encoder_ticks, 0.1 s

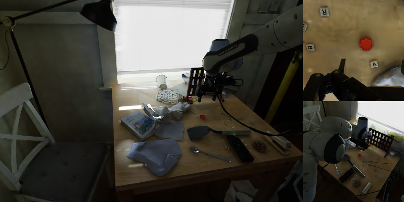R joints -12 37 -11 -92 8 129 9, 648 -245 119, 0 0 -100, 55 83 0, 88. Camera 282 607 646, 58 -62 -53, -72 -70 3
1914,2473,1925,998,2139,3518,2147,88

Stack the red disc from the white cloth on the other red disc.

1915,2480,1924,1008,2138,3515,2155,88
